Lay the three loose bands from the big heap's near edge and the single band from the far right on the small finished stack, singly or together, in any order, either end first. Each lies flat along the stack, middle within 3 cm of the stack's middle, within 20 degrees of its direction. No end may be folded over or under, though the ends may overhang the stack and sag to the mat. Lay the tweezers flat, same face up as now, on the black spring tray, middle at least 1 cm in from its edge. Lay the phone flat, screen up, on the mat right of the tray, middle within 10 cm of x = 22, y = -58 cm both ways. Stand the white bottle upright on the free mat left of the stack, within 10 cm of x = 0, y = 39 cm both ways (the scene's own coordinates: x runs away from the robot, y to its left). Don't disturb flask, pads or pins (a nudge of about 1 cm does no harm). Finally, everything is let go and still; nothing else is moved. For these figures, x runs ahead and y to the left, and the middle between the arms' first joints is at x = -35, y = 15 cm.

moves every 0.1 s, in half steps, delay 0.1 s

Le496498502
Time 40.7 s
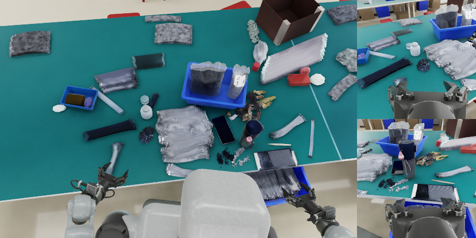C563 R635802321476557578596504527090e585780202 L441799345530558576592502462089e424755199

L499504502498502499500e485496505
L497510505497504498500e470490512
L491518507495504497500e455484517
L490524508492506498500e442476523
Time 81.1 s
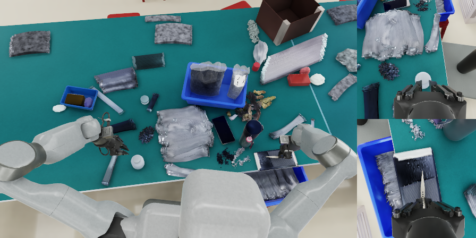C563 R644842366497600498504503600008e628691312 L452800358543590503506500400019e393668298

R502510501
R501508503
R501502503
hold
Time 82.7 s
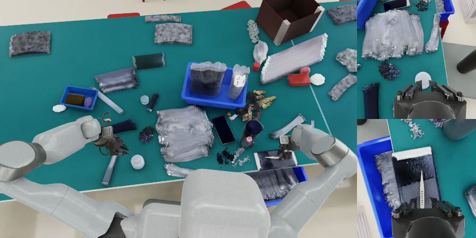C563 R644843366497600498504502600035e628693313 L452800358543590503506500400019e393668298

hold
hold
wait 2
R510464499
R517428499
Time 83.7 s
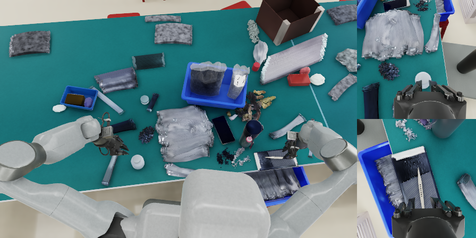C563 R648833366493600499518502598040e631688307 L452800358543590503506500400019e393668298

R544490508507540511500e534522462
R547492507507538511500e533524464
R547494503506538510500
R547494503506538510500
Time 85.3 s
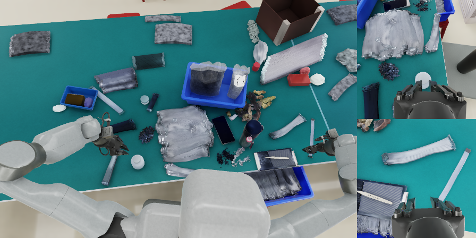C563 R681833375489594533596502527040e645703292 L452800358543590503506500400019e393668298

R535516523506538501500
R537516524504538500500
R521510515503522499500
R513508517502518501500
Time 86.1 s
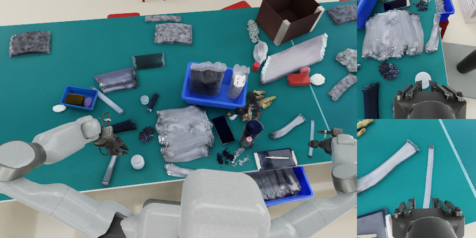C563 R692837382503592540599502486040e644711295 L452800358543590503506500400019e393668298

R509504512502512501500
R507506511502510501500
R509504508503510499500
R507502509502510501500e491500515
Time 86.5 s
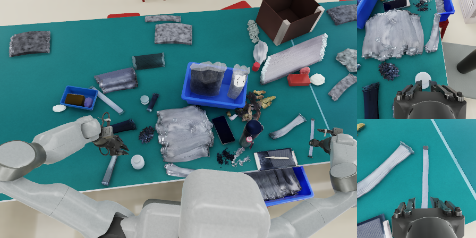C563 R694838384507591541598503479040e643712296 L452800358543590503506500400019e393668298

R506504510502510501500e489500519
R511502509499508497500
R507502509
R502502504
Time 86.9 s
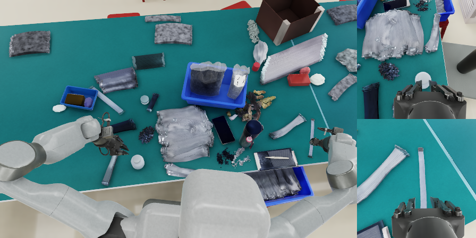C563 R695839385509591541596503472040e642713298 L452800358543590503506500400019e393668298

hold
R498498503
R498498503
R498498503
R498498503
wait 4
R502500504
R505504508503500499500
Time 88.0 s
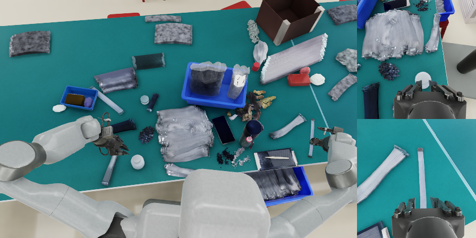C563 R696839385509591541596503472040e641713299 L452800358543590503506500400019e393668298

R505506508
R502508501
R502508501
R500512500
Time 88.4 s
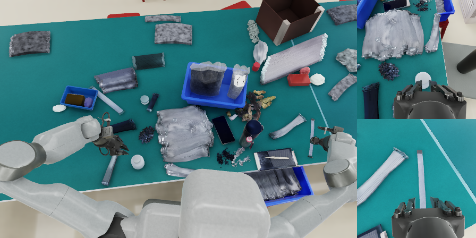C563 R696839387510590542596503472040e641715299 L452800358543590503506500400019e393668298

R501514498
R499512497
R498512499
R498512499
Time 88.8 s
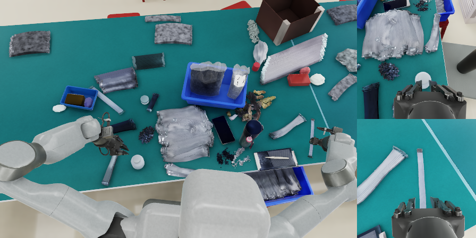C563 R696841387510590542596503472040e640717300 L452800358543590503506500400019e393668298

R498514499
R501510498
R501510498
R501512498e490504513
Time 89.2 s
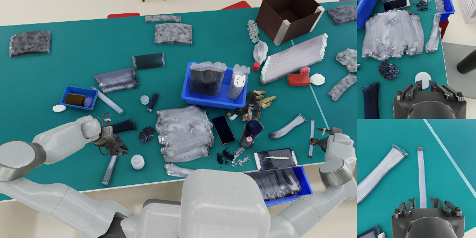C563 R696843387510590542596503472040e640718301 L452800358543590503506500400019e393668298

R499514497e490506513
R501516494
R502514497
R500514496
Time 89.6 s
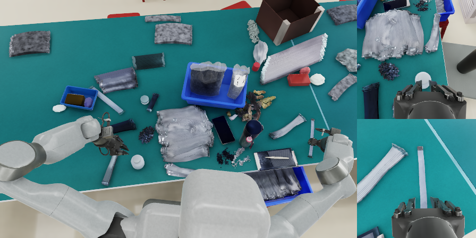C563 R696845387510590542596503472040e638719303 L452800358543590503506500400019e393668298

R499508497
R498508496
R500500500
hold
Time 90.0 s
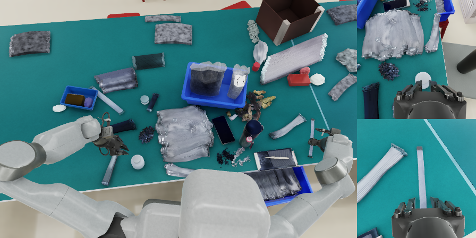C563 R697845388510590542596503472040e638720303 L452800358543590503506500400019e393668298

hold
hold
hold
R501502498500500500460
R503504499500500500460
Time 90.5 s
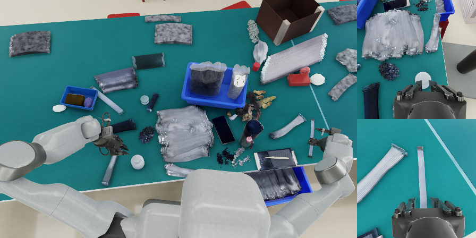C563 R697845388510590542596503472034e638720303 L452800358543590503506500400019e393668298

R502504501500500500472
R499502502500500500484
R497502501500500500484
R497502501500500500484
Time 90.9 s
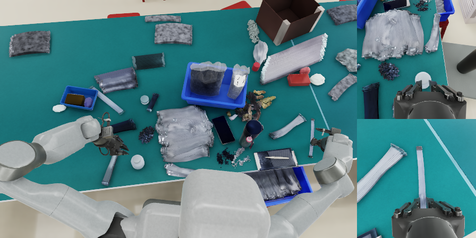C563 R697845388510590542596503472017e638721304 L452800358543590503506500400019e393668298

hold
hold
R498500499
hold
R500500500
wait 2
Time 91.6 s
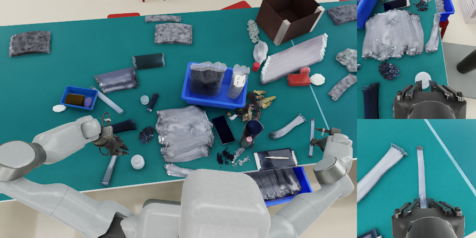C563 R697845388510590542596503472017e638720304 L452800358543590503506500400019e393668298

hold
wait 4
R498454492
R493406484
R486382477504500500490
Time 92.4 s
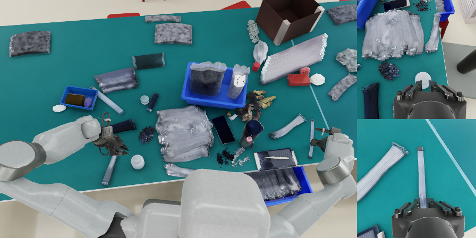C563 R696841386510591541596502473017e639716301 L452800358543590503506500400019e393668298

R473390467503498502490
R465428465499482502490
R469454477499468502490
R467472469496464500490e500460484
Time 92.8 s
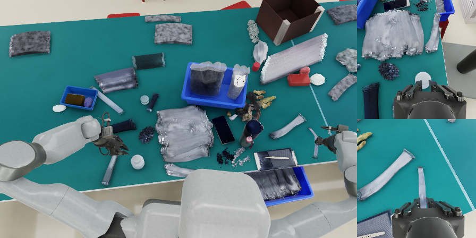C563 R691824380506591541598501482017e645698289 L452800358543590503506500400019e393668298

R466476463494464499490e498456485
R457476458492462498490
R454474463494462499490
R452476460496464500490
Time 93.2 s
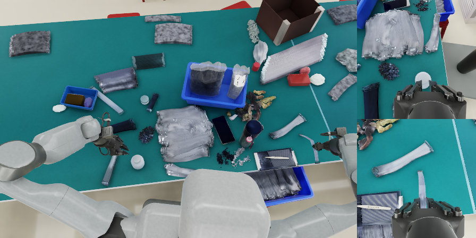C563 R683820372497593536600500510017e646691285 L452800358543590503506500400019e393668298

R453478458496464500490
R448480458495464501490
R448480462495464501490e513492452
R446480465494462499490e515498448
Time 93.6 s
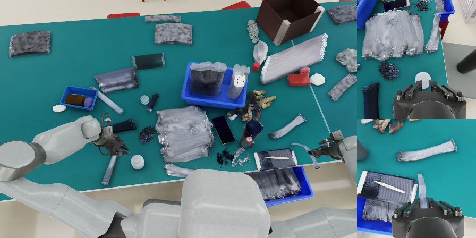C563 R674816363488595529593500537017e646685279 L452800358543590503506500400019e393668298

R439480473497464501490
R435482473496464502490
R437484469495462501490e505494473
R435484473497468501490e511504458
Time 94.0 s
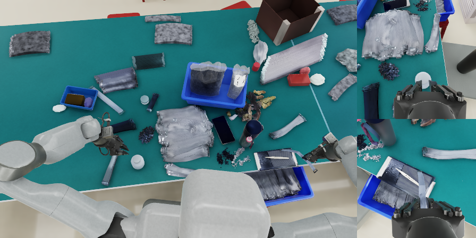C563 R663813355482596520580502560017e647683272 L452800358543590503506500400019e393668298

R425486481502476504490
R423490477504476505490
R453492486502484504490e511518462
R452494490501486503490e515528463
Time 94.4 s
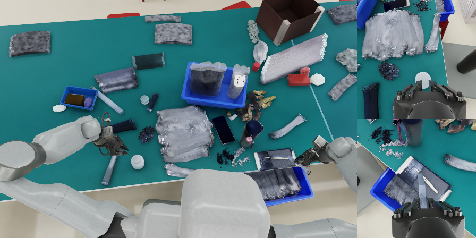C563 R650811350479596515567503574017e648682266 L452800358543590503506500400019e393668298

R431496494504482505490
R417494487503478507490
R445496491502486504490
R447498492502486501490e509522477
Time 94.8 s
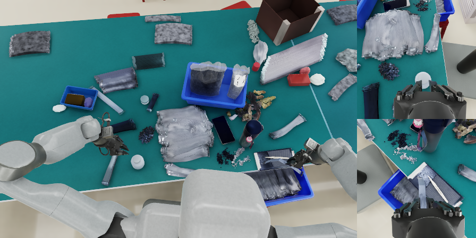C563 R639811348475596514558504581017e650685261 L452800358543590503506500400019e393668298

R436498490502482501490e511528478
R414496493503480507490
R442498496502486504490
R445498495502486504490
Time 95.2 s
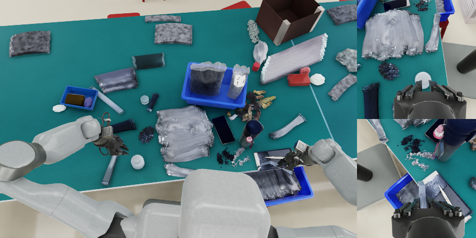C563 R627811346473596511548504587017e651688258 L452800358543590503506500400019e393668298

R434500493502482504490e505520496
R422498491502478504490e505522499
R443500494502486504490
R443500494501488503490
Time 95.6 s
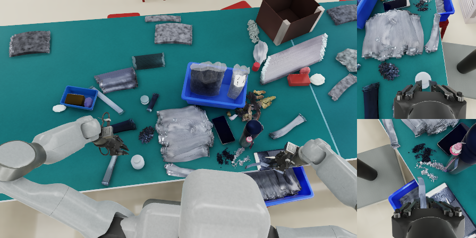C563 R615810344470595509538503593017e651690259 L452800358543590503506500400019e393668298

R433500495502484501490
R421498492501480503490
R446500493499486502490
R446500496499492502490
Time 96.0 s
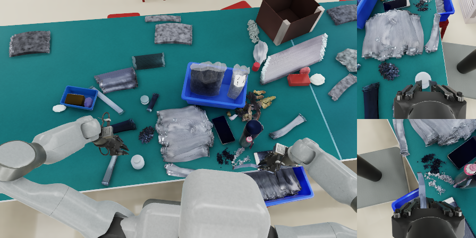C563 R603810344468594506528503596017e650689263 L452800358543590503506500400019e393668298

R433500499501494503490e495496527
R420500497501494503490
R446500496
R446500496501496503490
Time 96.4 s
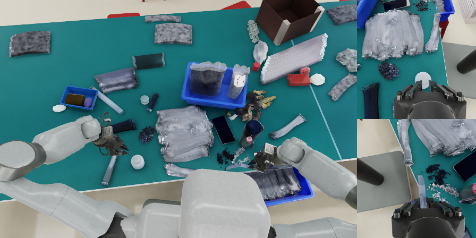C563 R591811344466594506526503597017e649687269 L452800358543590503506500400019e393668298

R433500502
R419500498501496503490e479476555
R446500496e482476543
R450502498
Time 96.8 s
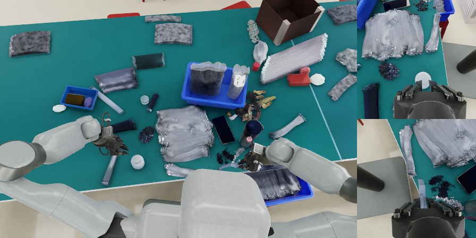C563 R579811344465593506525503597017e647685276 L452800358543590503506500400019e393668298

R435500503501496503490
R420500501501494503490
R447500499e473480545
R445500498e470478547
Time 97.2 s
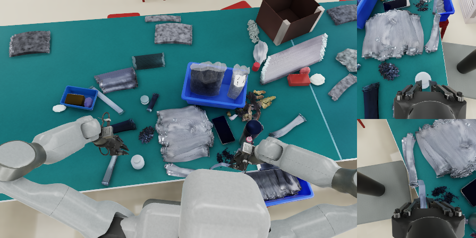C563 R567811345464593506524503597017e643683285 L452800358543590503506500400019e393668298

R438502503499496502490
R423500501501494503490
R446500500
R445500498e462480545
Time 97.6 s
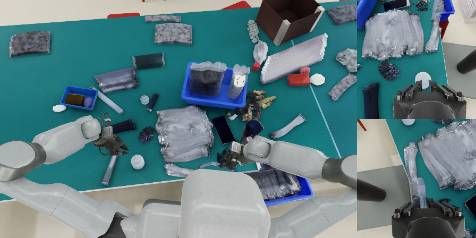C563 R556811346463593506523503597017e637681295 L452800358543590503506500400019e393668298

R433500502501498503490e451476555
R425500502
R448502497
R447502499501496503490
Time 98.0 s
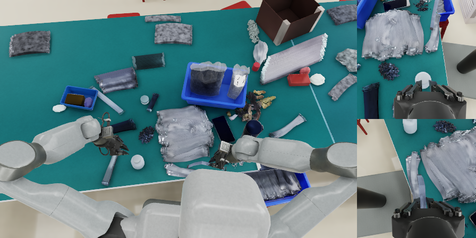C563 R544811347461592506523503597017e629678305 L452800358543590503506500400019e393668298

R435500503e452488546
R422500505501496503490e438484554
R449500504
R450502503501496503490
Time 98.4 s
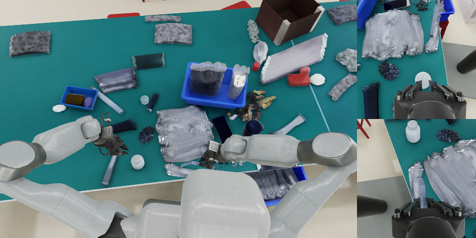C563 R532811348460591506522503598017e620677313 L452800358543590503506500400019e393668298

R436502506
R422504505501498503490e438498545
R448502501e449490530
R488526497
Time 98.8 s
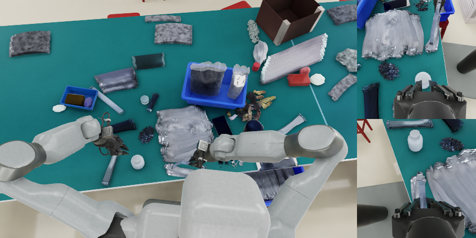C563 R520812348458591506521504598017e613678320 L452800358543590503506500400019e393668298

R513548498
R534562490
R542560488
R545558492
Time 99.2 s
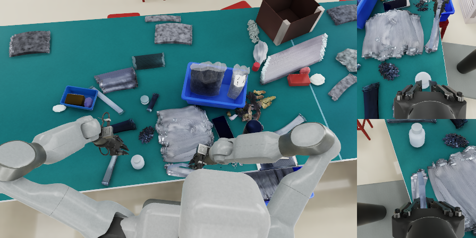C563 R522820347458591506519503598017e611682323 L452800358543590503506500400019e393668298

R538556495
R523536497
R515532498
R512534500
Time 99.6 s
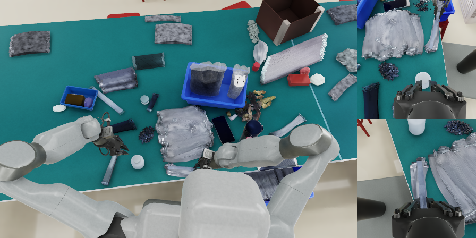C563 R528829346458591505520503598017e613688324 L452800358543590503506500400019e393668298

R513536498
R508522498
R506516501
R504518500
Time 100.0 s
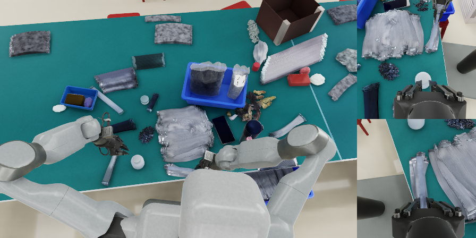C563 R529835346458591505520503598017e613692325 L452800358543590503506500400019e393668298

R504518500
R504516500
R503512502
R504512500
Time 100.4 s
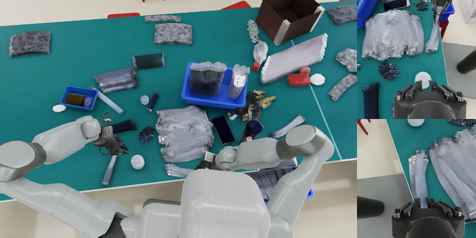C563 R530838346458591505520503598017e612694326 L452800358543590503506500400019e393668298

R503510499
R504512500
R502508501
R502504501
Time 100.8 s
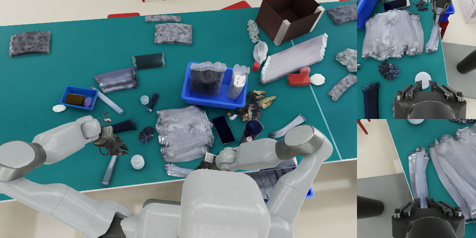C563 R530840346458591505520503598017e612695326 L452800358543590503506500400019e393668298

hold
hold
hold
hold
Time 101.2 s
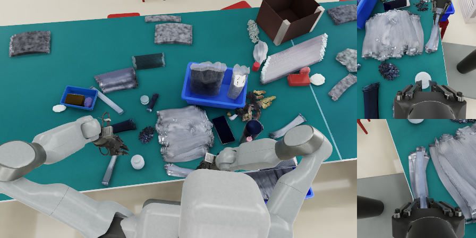C563 R530840346458591506520503598017e612695326 L452800358543590503506500400019e393668298

hold
hold
hold
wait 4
R502500501502500501540
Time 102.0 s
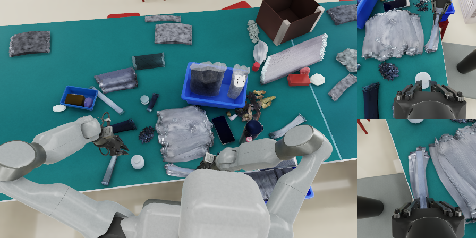C563 R530840346458591506520503598017e612695326 L452800358543590503506500400019e393668298

R502500501502500501540
R501500498500500500540
R499500497500500500540
R499500497500500500534
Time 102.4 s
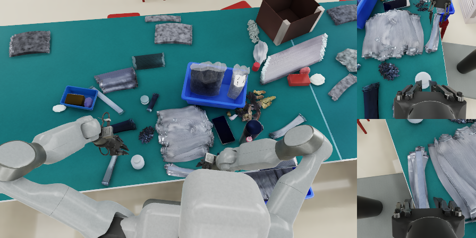C563 R531840346458591506520502598061e612695326 L452800358543590503506500400019e393668298

R498500499499500502522
R498500499500500500509
hold
hold
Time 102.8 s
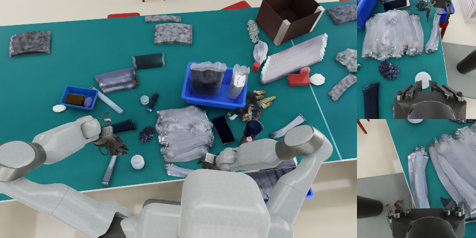C563 R531840346458591506520502598089e612695326 L452800358543590503506500400019e393668298

hold
hold
R498468499
R498436499
R506430522500506500500
